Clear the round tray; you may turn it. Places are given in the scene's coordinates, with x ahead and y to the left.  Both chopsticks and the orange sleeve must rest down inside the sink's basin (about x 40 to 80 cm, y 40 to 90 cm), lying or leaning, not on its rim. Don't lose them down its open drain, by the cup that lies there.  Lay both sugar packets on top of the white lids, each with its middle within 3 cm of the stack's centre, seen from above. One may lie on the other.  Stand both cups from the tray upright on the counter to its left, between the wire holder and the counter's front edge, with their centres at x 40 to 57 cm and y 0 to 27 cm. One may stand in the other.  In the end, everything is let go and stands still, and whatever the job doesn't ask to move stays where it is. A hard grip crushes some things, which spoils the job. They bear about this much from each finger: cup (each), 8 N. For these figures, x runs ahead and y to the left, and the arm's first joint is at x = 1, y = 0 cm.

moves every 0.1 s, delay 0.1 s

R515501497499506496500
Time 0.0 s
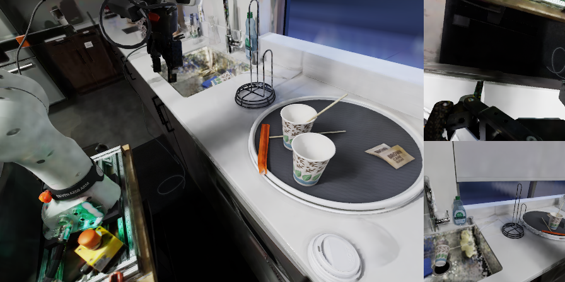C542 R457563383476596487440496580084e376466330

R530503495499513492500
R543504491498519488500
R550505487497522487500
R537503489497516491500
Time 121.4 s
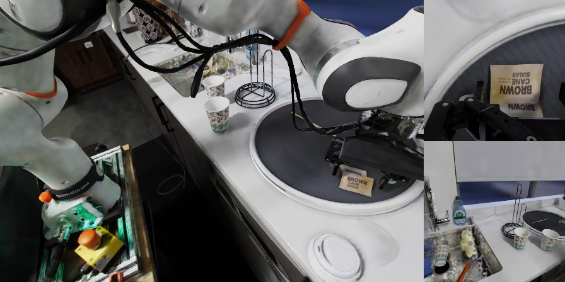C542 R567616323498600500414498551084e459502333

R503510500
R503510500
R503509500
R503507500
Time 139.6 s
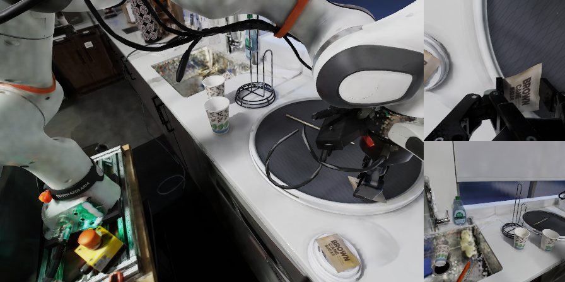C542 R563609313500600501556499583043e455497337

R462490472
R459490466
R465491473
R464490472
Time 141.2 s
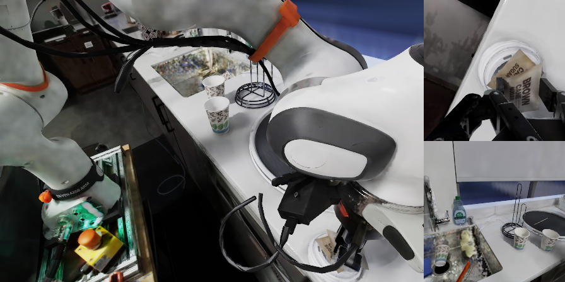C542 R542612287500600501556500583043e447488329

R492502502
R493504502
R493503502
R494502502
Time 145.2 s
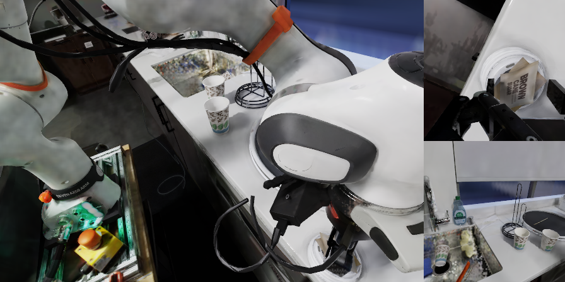C542 R541613288501600500555499583061e446487329

R504471531500503501500
R502478536500504502500
R502486541499505503500
R501491542499506504500
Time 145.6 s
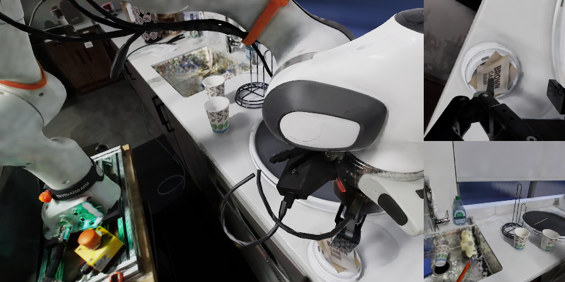C542 R545607296503600501556497583061e444486332

R502494542499507504500
R500494531498506504500
R501493530498506503470
R503493532498506503470
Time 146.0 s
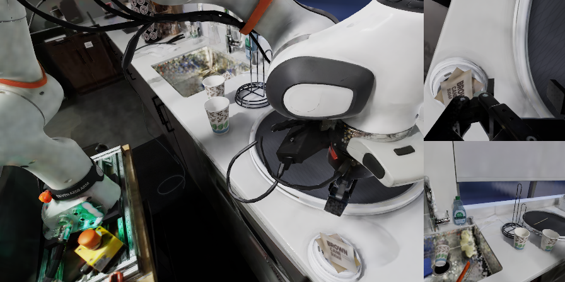C542 R548606309503600502559497581060e445485336

R504494537498507503473
R503495529498506503483
R504496531498506504493
R505497531498506504500
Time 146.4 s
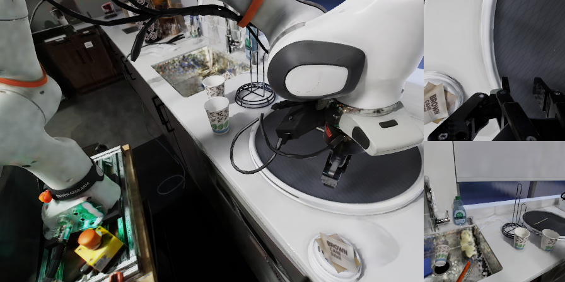C542 R551605321503600503563496578031e445485339

R507497535497507504500
R506498527497505503500
R507499529497506503500
R507499531497506503500
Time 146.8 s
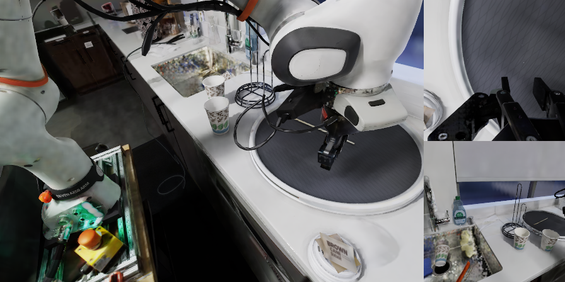C542 R553605331503600503565496576031e445486342

R509498535497507503500
R507498528497506503500
R508498529496506503500
R508499530496506504500
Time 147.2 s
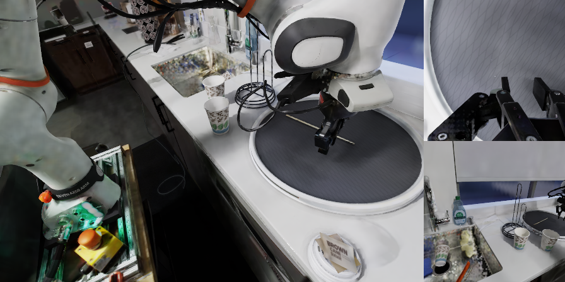C542 R556605343503600503569496573031e447488346

R510499535497506504500
R508499527497505503500
R510499528496506503500
R510499530496507503500
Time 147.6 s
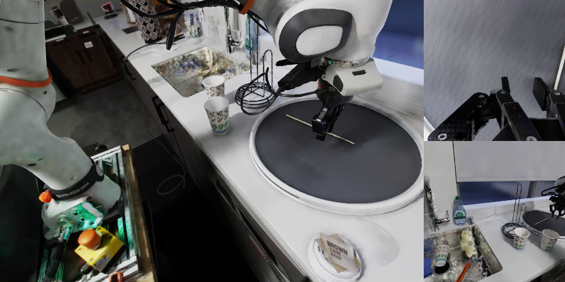C542 R560605356502600504571496570031e449491350

R511499533496507503500
R510499527496506502500
R509499523496505502500
R507499518496505503500
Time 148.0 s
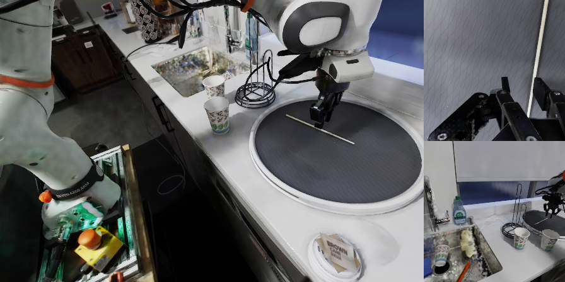C542 R563605367502600504574496567031e451494354

R506499515496505503500
R506498512496505502500
R505498509496504502500
R504498506496504502500
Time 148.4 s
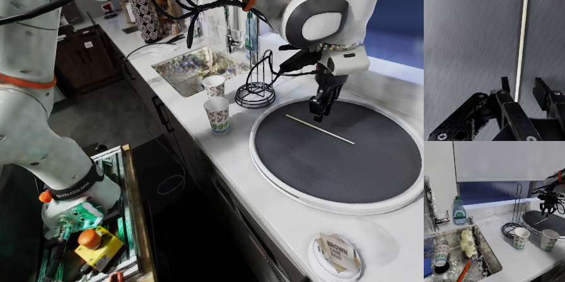C542 R565605374502600504576496565031e452497357

R503498504496504502500
R502498503496504502500
R501499503496503502500
R501499504496503503500
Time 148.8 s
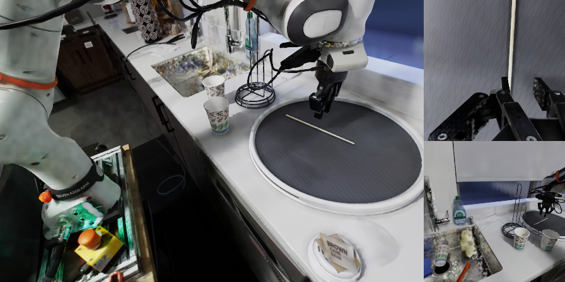C542 R566605377502600503577496564031e453498358

R500498501496503503500
R500498498496503502500
R500498496496503502500
R499498494496503502500
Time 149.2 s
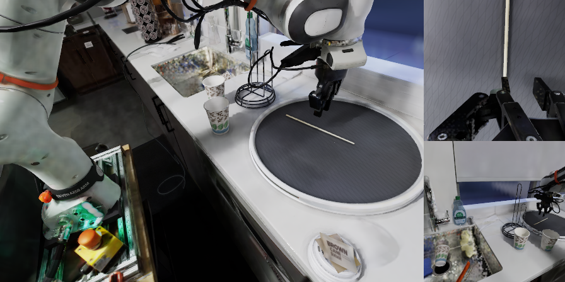C542 R567605379501600503577497564031e454500358

R498498494496503502500
R498498494496503502500
R499498495497502502500
R499499497
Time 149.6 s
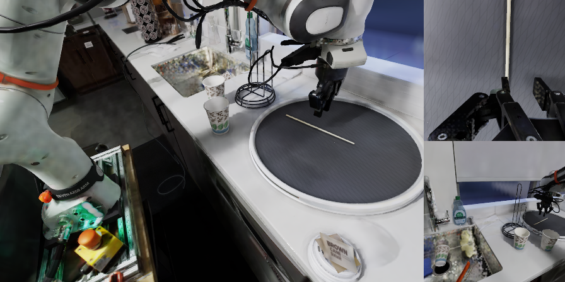C542 R566605378500600501578499562031e454500359

hold
hold
hold
hold
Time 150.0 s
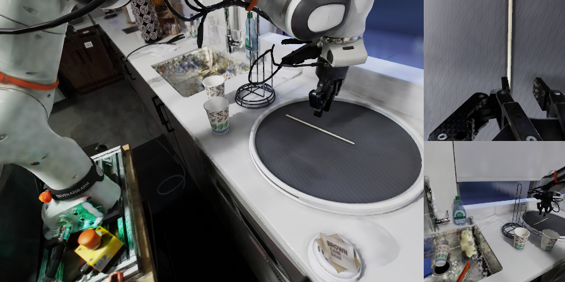C542 R566605378499600500579501562031e454501359

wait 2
R498510500500499500500
R496519500500498500500
R494525500501497499500
R495524500501497499500
R496521500501497498500
R498517499501496498500
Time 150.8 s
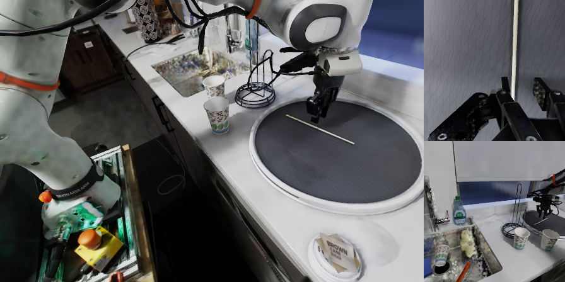C542 R565611378498600499579502562031e455502359

R498514499501496498500
R499510499501497498500
R499510500501497498500
R500510500502497498500
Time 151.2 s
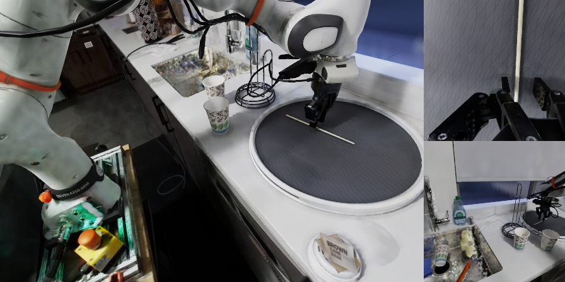C542 R564615378498600499578502562031e456504360

R500509500502497498500
R500509500502497498500
R500509500501497498500
R500507500501498498500
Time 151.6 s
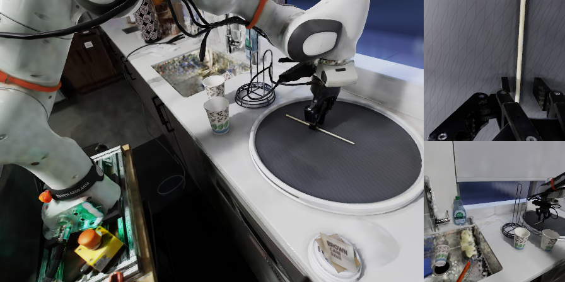C542 R564617378498600499578502563031e457504360

R500505500501498498500
R500503500502498498500
R500502500502498498500
R500502500502498498468
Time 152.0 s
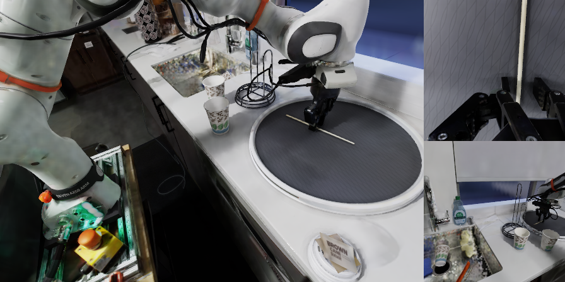C542 R564618378498600499578502563031e457505360

R499502500501498498468
R497502500501498499471
R494503499501499500481
R493503498501500501491
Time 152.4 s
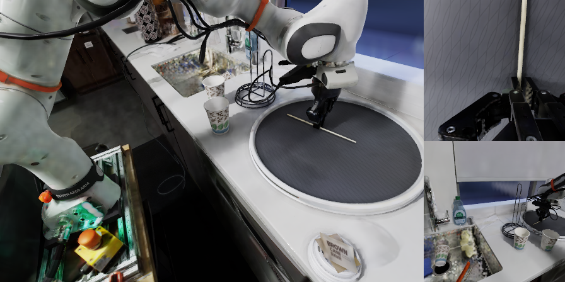C542 R566617378501600500577499564006e457505359

R493503498
R495503498
R496503499
R497503499
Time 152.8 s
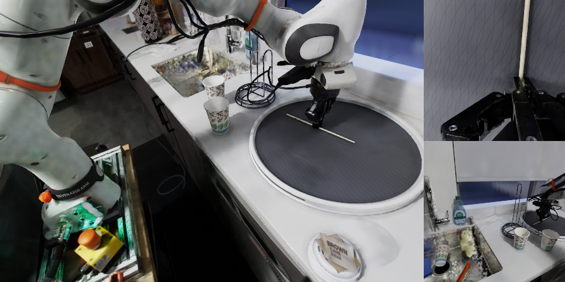C542 R565617378501600500576500565003e456504359

R497503499
R498503499
R498503499
R498503500
R498503500
R498503500
R498503500
R498503500
R498503500
R498503500
R498503500
R497487500
R495471500
R482455502
R470440504
